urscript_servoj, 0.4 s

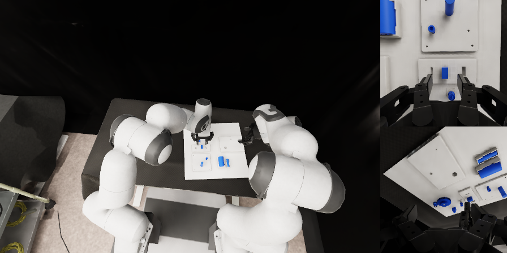R joints -23 2 8 -140 53 135 15, 498 -283 179, 24 52 -82, -91 42 1, 85. L joints -21 30 -10 -113 -4 135 101, 487 -61 64, -19 -5 -98, -14 99 -3, 40. Camera -81 -23 1156, 53 4 -85, 10 -100 2
servoj([-0.3997, 0.0401, 0.1480, -2.4356, 0.9182, 2.3585, 0.2599]) # right
rq_move(1) # right
servoj([-0.3619, 0.5276, -0.1689, -1.9808, -0.0749, 2.3632, 1.7608]) # left
rq_move(136) # left

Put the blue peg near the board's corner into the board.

rq_move(0) # right
servoj([-0.3616, 0.4905, -0.1199, -1.9779, 0.0008, 2.4007, 1.8021]) # left
rq_move(135) # left
